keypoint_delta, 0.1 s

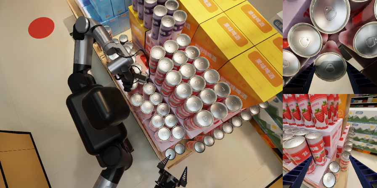R 201 919 -122, 56 24 79, 81 0 -58, 103. L -63 931 337, 17 98 -4, -23 0 -97, 78. Camera 1145, 0 96 28, 100 0 0

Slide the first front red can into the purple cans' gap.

L491501511499500510496501487
